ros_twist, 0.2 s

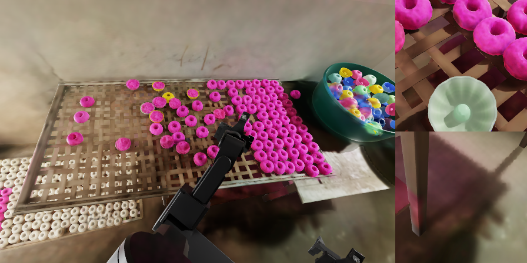R 515 -286 -17, 85 -12 -51, -4 -98 18, 99. L 613 248 96, 74 13 -66, 17 -98 1, 88. Base. Camera 195 218 681, 48 22 -85, 60 -79 13

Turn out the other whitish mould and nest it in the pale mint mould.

right_twist: {linear: {x: 0.000, y: 0.000, z: 0.000}, angular: {x: 0.00, y: 0.00, z: 0.00}}
right_gripper: {position: 0.099}
left_twist: {linear: {x: -0.235, y: -0.019, z: -0.050}, angular: {x: 0.17, y: -0.49, z: 0.02}}
left_gripper: {position: 0.088}
cmd_vel: {linear: {x: 0.000, y: 0.000}, angular: {z: -0.01}}
